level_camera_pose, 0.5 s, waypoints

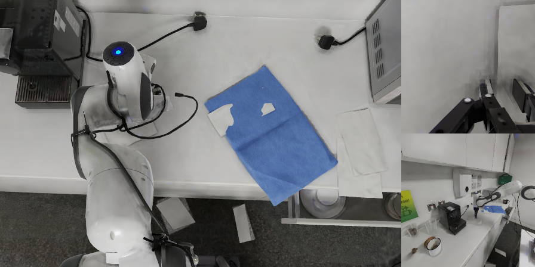R -177 996 344, 0 100 -3, -90 -1 -43, 30. Camera 1011, 0 97 25, 100 0 0
R456749336500600497410499457030

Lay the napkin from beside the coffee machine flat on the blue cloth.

R456750337500600500410500457000
